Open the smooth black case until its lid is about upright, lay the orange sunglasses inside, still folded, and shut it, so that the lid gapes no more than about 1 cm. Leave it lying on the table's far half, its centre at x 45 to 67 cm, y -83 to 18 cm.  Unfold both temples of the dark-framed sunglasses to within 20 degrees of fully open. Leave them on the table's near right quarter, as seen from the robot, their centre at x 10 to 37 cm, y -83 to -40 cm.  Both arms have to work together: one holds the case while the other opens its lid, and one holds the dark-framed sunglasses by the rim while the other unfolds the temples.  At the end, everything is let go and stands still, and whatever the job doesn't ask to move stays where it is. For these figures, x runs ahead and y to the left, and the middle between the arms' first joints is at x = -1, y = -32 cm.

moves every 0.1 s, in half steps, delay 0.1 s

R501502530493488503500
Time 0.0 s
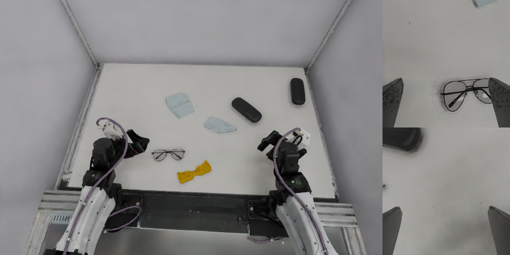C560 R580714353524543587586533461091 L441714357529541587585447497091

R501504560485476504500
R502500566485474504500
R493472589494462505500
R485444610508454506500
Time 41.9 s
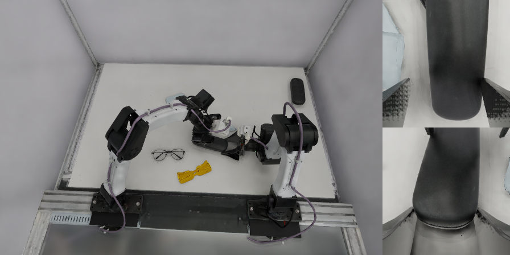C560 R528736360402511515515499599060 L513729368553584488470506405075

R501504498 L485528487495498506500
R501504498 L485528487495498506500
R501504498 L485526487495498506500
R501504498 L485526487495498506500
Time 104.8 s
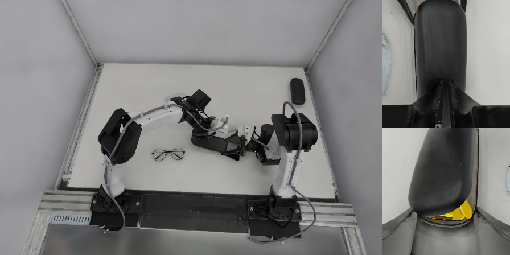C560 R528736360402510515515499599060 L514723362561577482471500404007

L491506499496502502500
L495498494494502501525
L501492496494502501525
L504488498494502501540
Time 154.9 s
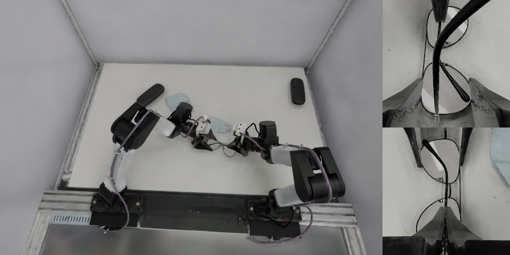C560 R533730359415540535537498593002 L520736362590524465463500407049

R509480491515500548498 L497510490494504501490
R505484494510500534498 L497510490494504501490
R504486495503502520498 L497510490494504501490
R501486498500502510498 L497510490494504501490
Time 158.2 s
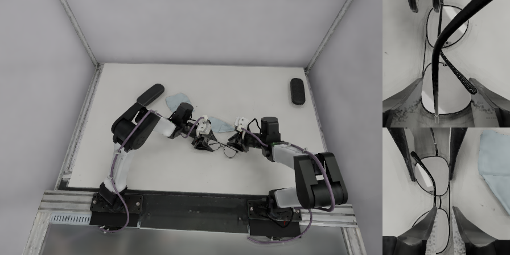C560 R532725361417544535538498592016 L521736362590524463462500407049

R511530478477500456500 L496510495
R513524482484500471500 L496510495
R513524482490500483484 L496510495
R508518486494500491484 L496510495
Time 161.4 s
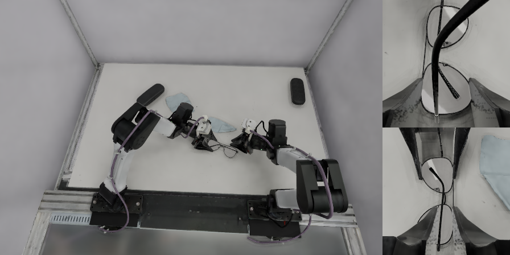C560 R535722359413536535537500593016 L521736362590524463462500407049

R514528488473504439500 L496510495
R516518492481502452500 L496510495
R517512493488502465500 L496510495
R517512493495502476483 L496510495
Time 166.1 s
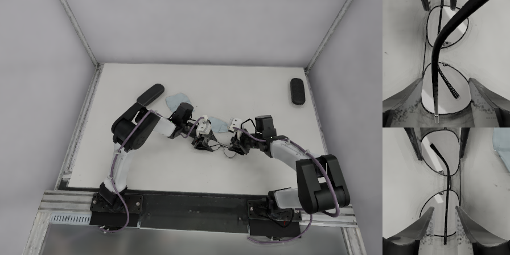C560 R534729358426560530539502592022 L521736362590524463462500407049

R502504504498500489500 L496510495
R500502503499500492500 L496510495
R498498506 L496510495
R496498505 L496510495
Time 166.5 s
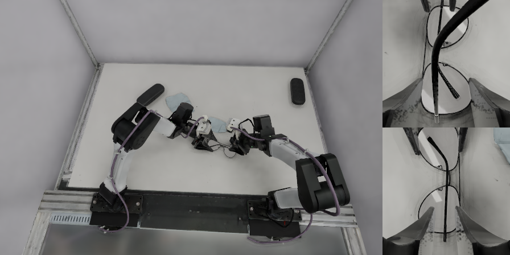C560 R535730358429563530541502591022 L521736362590524463462500407049

R495496504 L496510495
R498498503 L496510495
L496510495
L496510495
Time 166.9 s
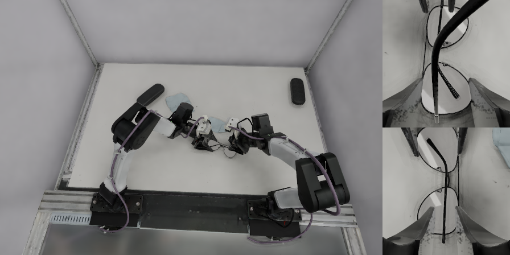C560 R534730358430565530540501592022 L521736362590524463462500407049

L496510495
L496510495
L496510495
R497508500 L496510495
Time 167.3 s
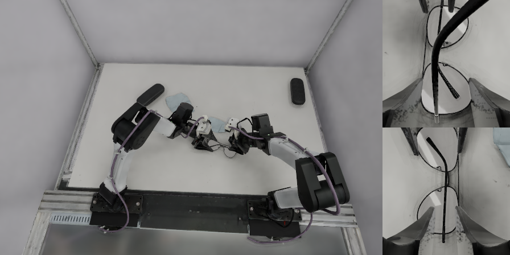C560 R534730358430565530540501592022 L521736362590524463462500407049

R497516500 L496510495
R497514500 L496510495
R496518502 L496510495
R497518500 L496510495
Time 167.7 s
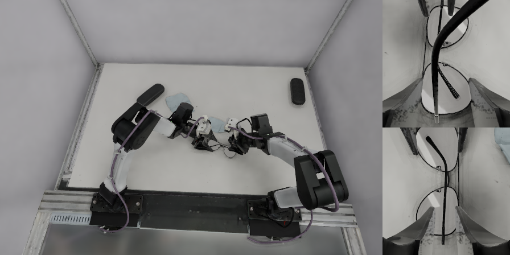C560 R534731358430565529540502592022 L521736362590524463462500407049

R496522499 L496510495
R498526496 L496510495
R499528492499498502500 L496510495
R500530490 L496510495
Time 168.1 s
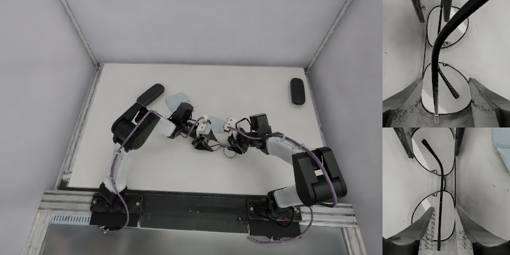C560 R534733360430565530539500592022 L521736362590524463462500407049

R500524490 L496510495
R500518490 L496510495
R500512490 L496510495
R499512487 L496510495
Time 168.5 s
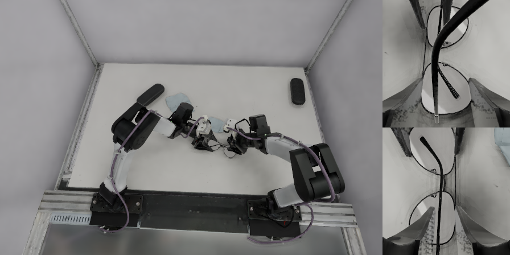C560 R533735360430565529539501592022 L521736362590524463462500407049

R501512486500500503477 L496510495
R501512486500500503477 L496510495
R501510488499500502485 L496510495
R504506498 L496510492
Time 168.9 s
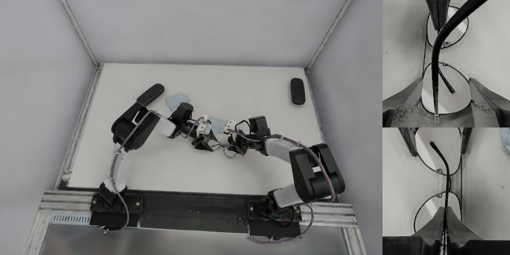C560 R533735359429564528538502592003 L521736362590524464462500407049

R504506498 L496510492
R504506498 L495510494
R504506498 L496510492
R504506498 L496510492
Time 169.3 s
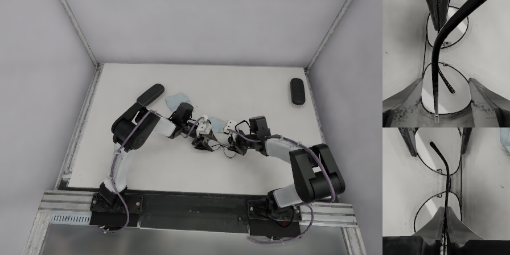C560 R533735359429564529539501592003 L521736362590524464463500407049

R504506498 L495510494
R504506498 L495510494
R504506498 L495510494
R504506498 L495510494
R504506498 L496510492
R504506498 L496510492
R504506498 L495510494
R504506498 L495510494
R504506498 L495510494
R504506498 L496510492
R504506498 L495510494
R505500496505500511497 L495510494
R505492496511500523497 L495510494
R505488494514500532497 L496510492
R503484492515500538497 L496510492
R503484492514500539497 L495510494
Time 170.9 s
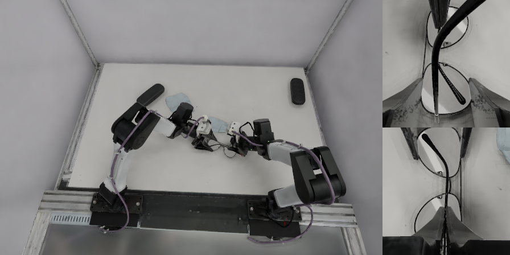C560 R533734358423554532538500592003 L521736362590524464463500407049

R503484492514500539498 L495510494
R506484492512500541498 L495510494
R506484492511500543498 L495510494
R506484492511500543498 L495510494
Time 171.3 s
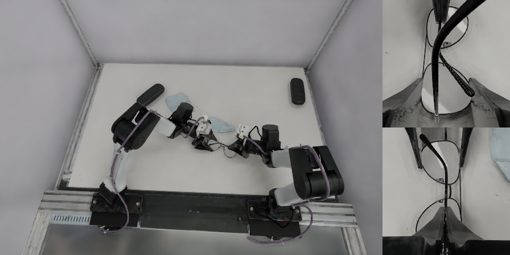C560 R533731358414535537538498592002 L521736362590524464462500407049

R509482491511500543498 L495510494
R506482492507500532498 L495510494
R505482494502500521498 L495510494
R504484495497500510498 L495510494494502501490
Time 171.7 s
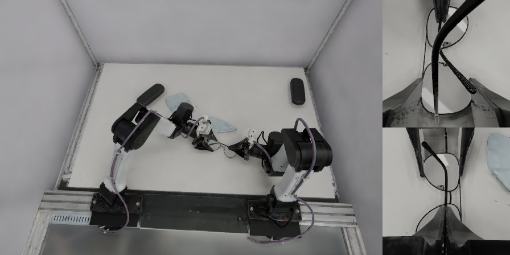C560 R534730357409517538538498592002 L521736361590524463462501407049

R502486497497500508498 L494510495494502501490
R501486498497498508498 L492510497
R501486498498498506498 L492510497494502501490
R503486500498498506498 L492510497
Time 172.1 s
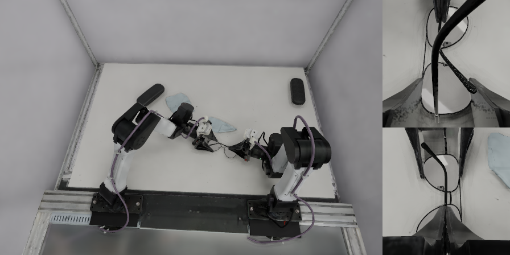C560 R534730357409516539540500592002 L521736361590524463461501408049

R502488501 L493510500
R502488501 L492510501
R500490503506498502498 L490510500
R499490504507498500498 L489510502
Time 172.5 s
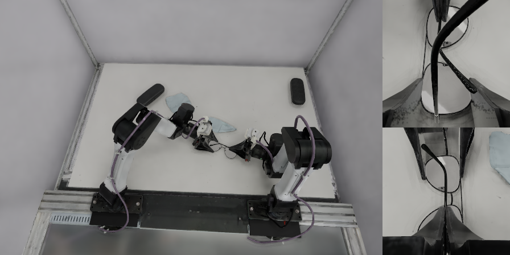C560 R535730356409515539540504592002 L522736360590523462461501408049

R499490504507498500498 L490510503
R499492504508498499498 L489510502
R499492504508498499498 L489510502
R499492504508498499498 L489510502
R498492503508498499498 L489510502
R499492504507498500498 L489510502495500504490
R498494503506498499498 L489510502495500504490
R498494503506498499498 L489510502495500504490
R498494503506498499498 L489510502495500504490
R499494504 L489510502495500504490
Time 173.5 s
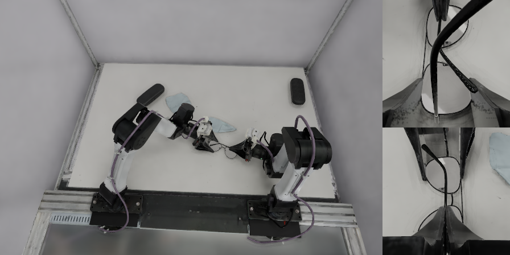C560 R535729356409515538539504592002 L522736360590523462461502408049

R499494504 L489510502495500504490
R499494504 L489510502495500504490
R498496503 L489510502492498504490
R498496503 L489512502492498504490
R498498503 L489512502492498504490
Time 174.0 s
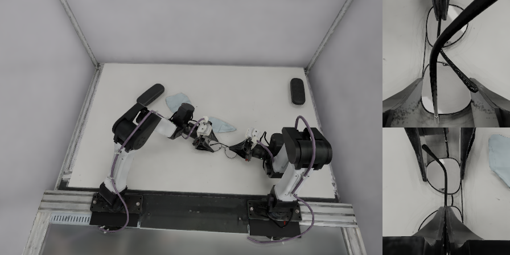C560 R535729356409514538539503592002 L522736361590523462460503408049

L489512502492498504490
L490510500492498504490
L488512499492498504490
L488512499491498506490
L490512497491500506490
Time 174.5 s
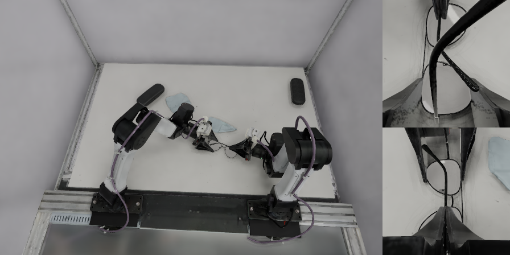C560 R535728357408514538538502592002 L522736361590523462461503408049

R503502502 L490512497491500506490
R503504502 L490510497491500506490
R502504501 L490510497491500506490
L490510497492500504490
R503508500 L491510496492500504490
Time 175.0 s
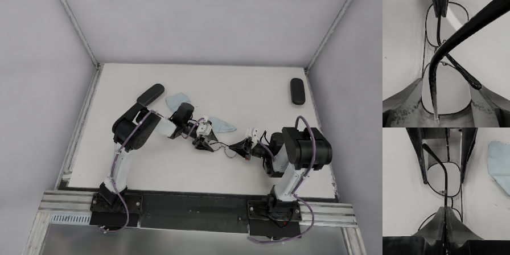C560 R534727357408513537537500593002 L522736361590523462461503408049

R504510501494506498498 L491510496492500504490
R504512501494506498498 L491510496492500504490
R503512500494506498498 L491510496492500504490
R503510500494506498515 L491510496492500504490
R504510501494506498515 L491510496492500504490
R504510501493506500513 L491510496492500504490
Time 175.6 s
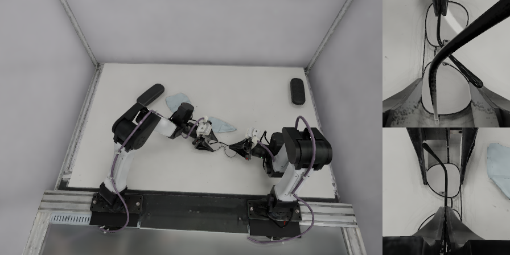C560 R534727357408512537537497593009 L521736361590523462461502408049

R504514495487504501500 L494510495495500504490
R501516491486502502500 L496510495
R500516490486502502500 L496510495
R498514489486500502500 L496510495
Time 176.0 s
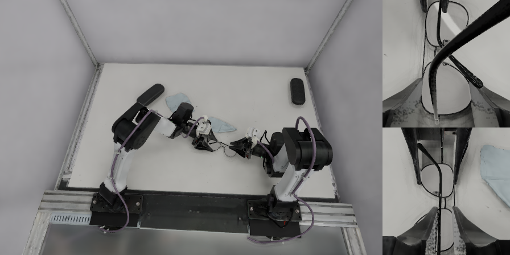C560 R535726358409512539539495592016 L521736361590523462461501408049

R497516490481500489500 L495510496
R497516490478500476500 L496510495
R496512495477500464500 L496510495
R494512498478498455500 L496510495
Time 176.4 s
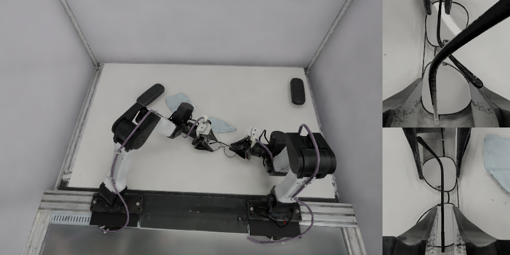C560 R535727358410518539540498592016 L521736361590523462461501408049

R498534489467500449500 L496510495
R504544484464502447500 L496510495
R506542477464502447500 L496510495
R509540477467502447500 L496508495
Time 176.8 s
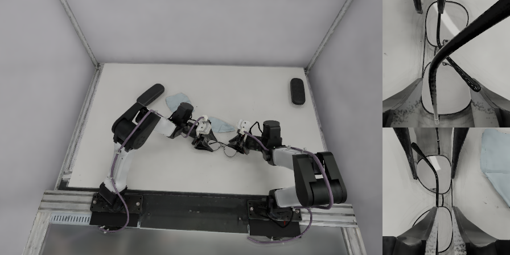C560 R533726360415539537539497592016 L521736361590523463462500408049

R510540475466502444500 L496508495
R512540477468502442500 L496510495
R515538476473502456500 L496510495
R518536476479500468500 L496510495
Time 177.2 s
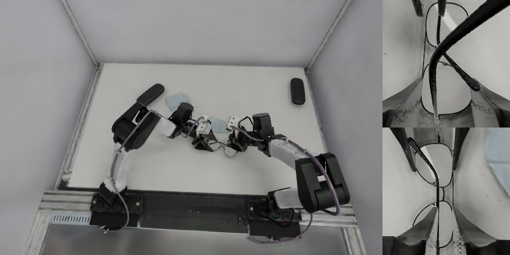C560 R532727361426559532539498592016 L521736361590523463462500408049

R519534474484500481500 L496510495
R516530477488500486500 L496508495
R511522481491498489500 L496510495
R507518483493496493500 L496510495
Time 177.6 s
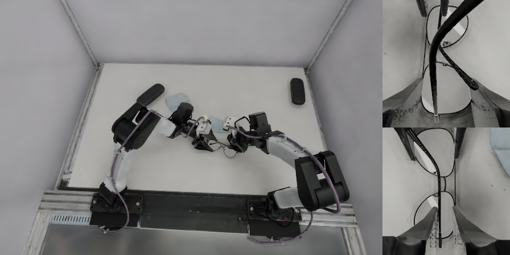C560 R534730359432567530541500591016 L521736361590523463462500408049

R500508490497496498500 L496510495
R495500496 L496510495
R493496500 L496510495
R493496503 L496510495
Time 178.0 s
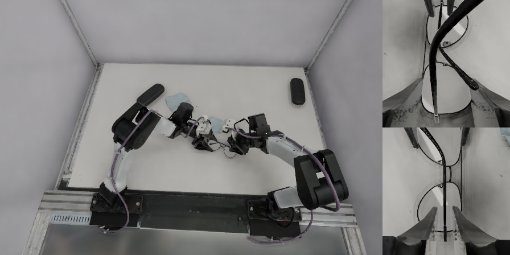C560 R535732357435571527540502592016 L521736361590523463462500408049

R495496504 L496510495
R496496502 L496510495
R495496504 L496510495
R496496502 L496510495
R496496502 L496510495
R496496502 L496510495
R496496502 L496510495
R497498500 L496508495
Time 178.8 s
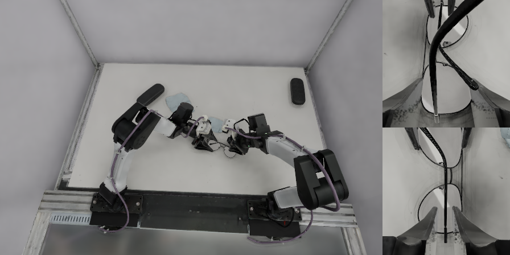C560 R534732357434570527539501592016 L521736361590523463462500408049

R499498502 L496508495
L496510495
L496510495
L496510495
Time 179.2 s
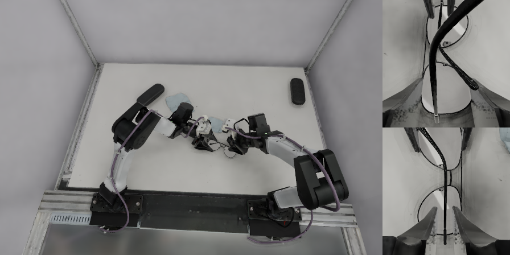C560 R534732357433569527539501592016 L521736361590523463462500408049

R492502504 L496508495
R483504507 L496510495
R483504507 L496510495
R489502509 L496510495
R497498510 L496510495
R502498511501506498500 L496508495
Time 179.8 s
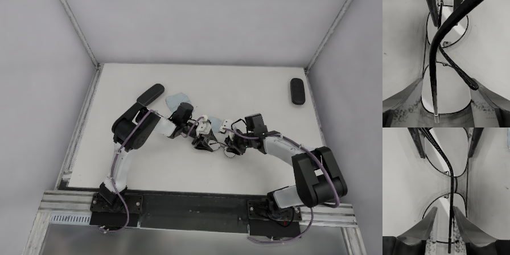C560 R532733357433569525537502593016 L521736361590523463462500408049

R502498511501506498483 L496508495
R501498508501504498483 L496510495
R503500507501504496490 L496510495
L498508496
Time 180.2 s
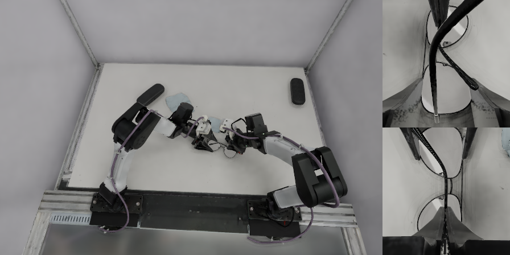C560 R532732358433569527538501592002 L521736361590523462461500408049

L498510496
L498510496
R503490500506500512498 L498508496
R506482499511500525498 L498510496
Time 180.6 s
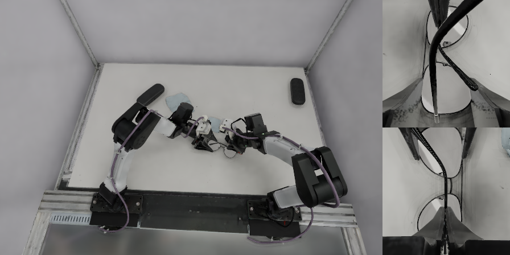C560 R532733358434570528539501592002 L521736361590523462461500408049

R508476496516500539498 L498508496
R506470492521498550498 L498510496
R509468491523498551498 L497508498
R511468491523500551498 L498510496
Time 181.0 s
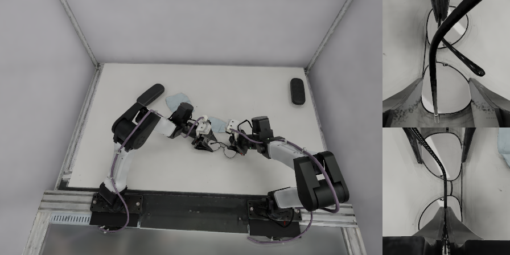C560 R532731358426559531539501592002 L521736361590523462461500408049

R513468489523500551498 L498510496
R515468489524500549498 L497510498
R518470488521502550498 L497510498
R519470491521502550498 L498510499
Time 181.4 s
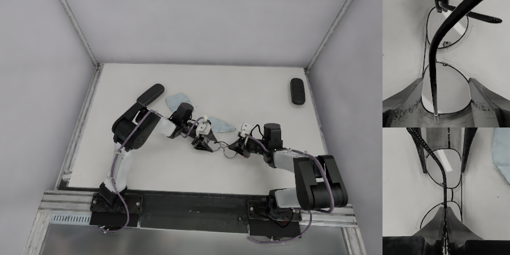C560 R533727356413534535538501593002 L521736361589522461460500408049

R516476494516502536498 L498510499
R511478495511502523498 L498510499
R507482497506504509498 L498510499
R507486500504506505498 L498510499
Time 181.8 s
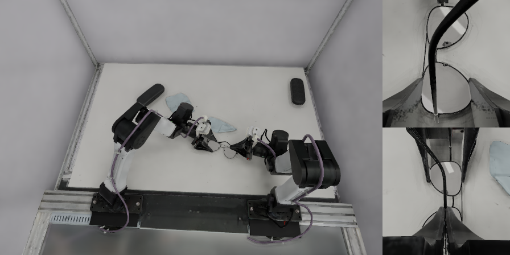C560 R535725355408516536537501593002 L521736361589522461460500408049

R508488499503506502498 L498508499
R508490499503504502498 L498510499
R508494499 L498510499
R507496500 L498510499
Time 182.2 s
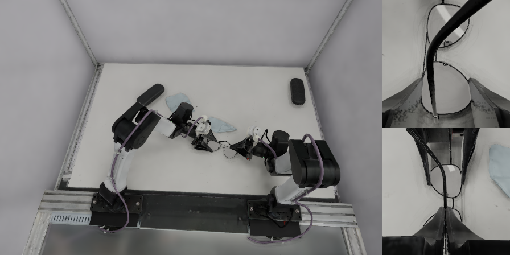C560 R535724355408514537537502593002 L520736361589522461460500408049

R507498500 L498508499
R506500502 L497510500
R506500502 L497510500
R505502504 L497508500
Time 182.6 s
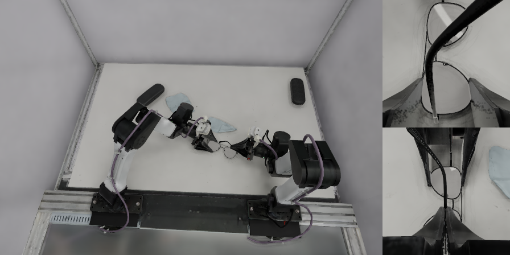C560 R535723355408513537537501593002 L521736361589522461460500408049

R505504504 L497510500
R502504504 L497510500
R502504504 L497510500
R502504504 L497510500
R502504504 L497508500
R502504504 L497510500
R500504503 L497510500
R502504501 L497510500
R502504501498502499515 L497510500
R502504501498502499515 L497508500
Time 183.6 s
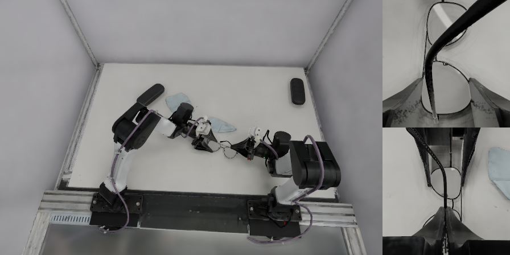C560 R535722355408513537537501593002 L521736361589522461460500408049

R500504503498502499513 L497510500
R492498497 L497510500
R489496495504494501500 L497510500
R491494496504494501500 L497510500
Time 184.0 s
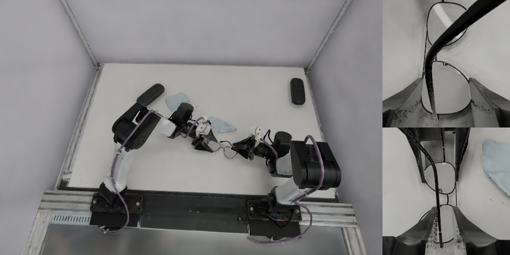C560 R537724356410515541541502591016 L521736361589522461460500408049

R492494497504494501500 L496510502
R492498497498496486500 L497510500
R491500499491496471500 L497510500
R491500499483496458500 L497510500
R496512495473498451500 L497510500
R504536491464504447500 L497510500
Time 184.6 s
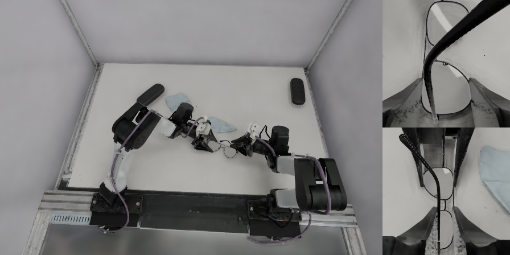C560 R535720357411524538538496592016 L521736361589522461460500408049

R509542487462506443500 L497508500
R512540487465506443500 L497508500
R513534485466506441500 L498510499
R516528484474504457500 L497508500
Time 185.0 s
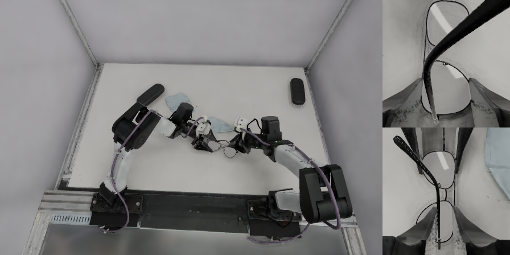C560 R533722358420549534538498592016 L521736361589522461460500408049

R516526484481504472500 L497510500
R516524484484504484500 L497508500
R509518487489502492500 L498508499
R501508491491500499500 L498510499
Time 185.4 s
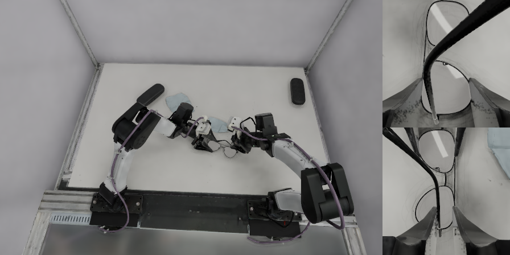C560 R535725357429563532540498592016 L521736361589522461460500408049

R496504492494498501500 L498508499
R495500496 L497508500
R494496498 L497508500
R494496501 L497510500
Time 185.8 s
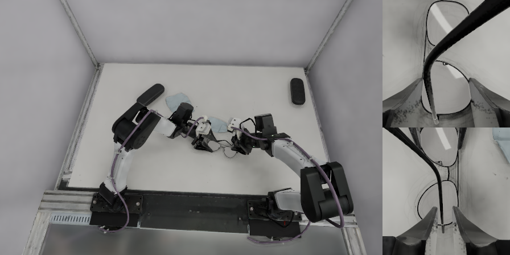C560 R536726356431565530540500591016 L521736361589522461460500408049

R494496498 L498510499
R494498498 L498510499
R494498498 L498508499
R497498498 L497508500
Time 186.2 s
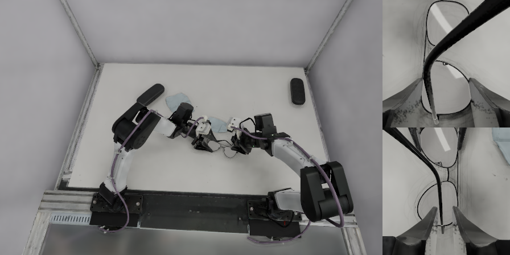C560 R536726356430565530540500592016 L521736361589522461460500408049

R497498498 L497510500
L498508499
L498508499
L497510500
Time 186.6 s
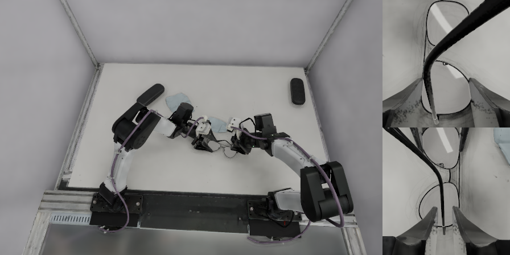C560 R535726356430565530539501592016 L521736361589522461460500408049

L497510500
L497508500
R494496501498504496500 L498510499
R488494499496506492500 L497510500
R490494500496506492500 L497510500
R499494504497508493500 L498508499
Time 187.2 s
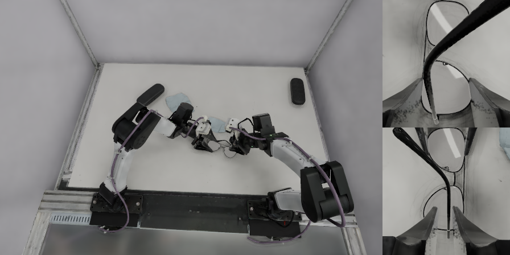C560 R533726355429565528538501593016 L521736361589522461460500408049

R510498507499510494483 L497508500
R511500505499510494483 L497508500
R510500503498508496490 L497510500
R508502499495506496500 L499510502
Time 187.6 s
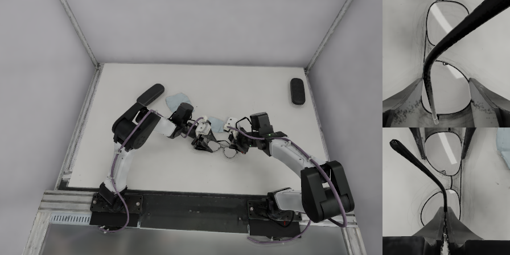C560 R533725356431566529539500592002 L520736360589522460460500409049

R508500499495506496500 L499508502
R508500499495506496500 L499508502
R512496497501506508498 L499510502
R517492493508506523498 L499510502
R520490490513504534498 L499508502
